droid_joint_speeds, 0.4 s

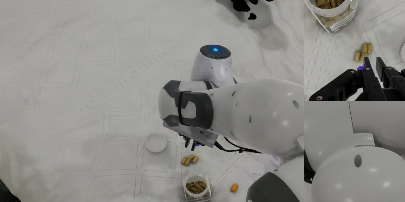R joints -5 47 -15 -94 24 133 32, 639 -182 98, -3 12 -99, 91 41 2, 15. Camera 268 243 1011, 49 -37 -79, -61 -80 0

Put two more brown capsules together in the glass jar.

[0.00, 0.02, 0.01, 0.00, 0.01, 0.03, -0.01, 0.83]
